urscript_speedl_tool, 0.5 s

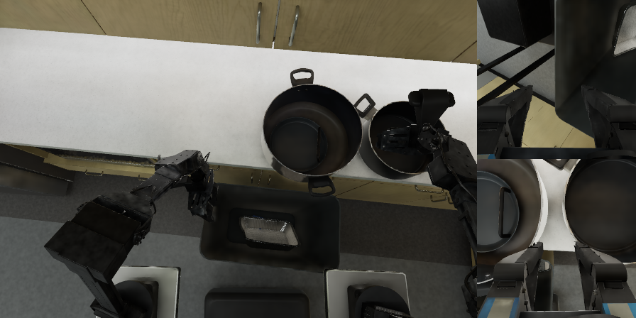R 382 715 231, 1 92 39, 100 1 -5, 35. L -106 843 54, 14 82 -56, 8 56 83, 55. Camera 970, -3 97 25, 100 3 0

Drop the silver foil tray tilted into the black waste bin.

speedl(in_tool([0.000, 0.000, 0.000, 0.00, 0.00, 0.00]), a=5) # right
rq_move(138) # right
speedl(in_tool([0.026, -0.005, -0.032, -0.02, -0.06, -0.08]), a=5) # left
rq_move(69) # left
